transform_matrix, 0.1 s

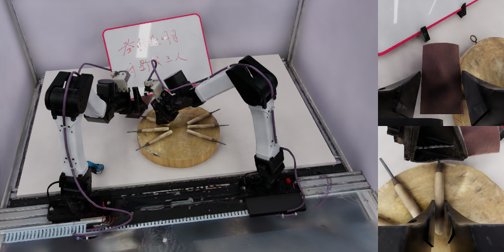R 323 34 63, 41 64 -64, 84 -54 0, 15. L 412 108 68, 72 -60 -36, -52 -80 30, 66. Camera -739 62 1041, 72 -10 -69, -13 -99 0
right matrix: 0.349 0.842 0.412 0.323 0.541 -0.540 0.645 0.034 0.765 -0.002 -0.644 0.063; gripper: 0.015
left matrix: 0.467 -0.516 0.718 0.412 0.033 -0.801 -0.598 0.108 0.883 0.303 -0.357 0.068; gripper: 0.066

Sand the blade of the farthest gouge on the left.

right matrix: 0.398 0.843 0.361 0.309 0.591 -0.537 0.602 0.022 0.701 -0.026 -0.712 0.040; gripper: 0.000
left matrix: 0.510 -0.512 0.691 0.397 0.021 -0.796 -0.605 0.113 0.860 0.323 -0.395 0.058; gripper: 0.046
